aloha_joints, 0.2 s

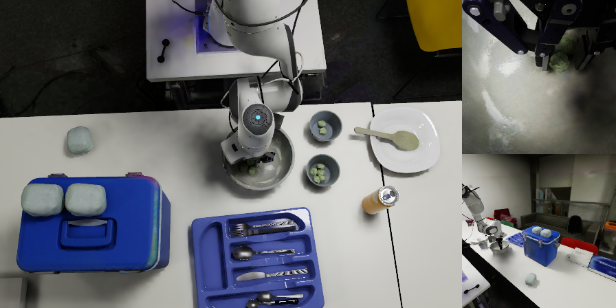R joints 8 20 0 -145 0 165 26, 448 57 31, 0 0 -100, -31 -95 0, 34. Camera 789 0 1248, -28 0 -96, 1 100 -1
[0.132, 0.349, -0.003, -2.530, 0.003, 2.882, 0.452, 0.39]

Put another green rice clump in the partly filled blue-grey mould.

[0.128, 0.356, 0.001, -2.523, 0.003, 2.884, 0.443, 0.39]
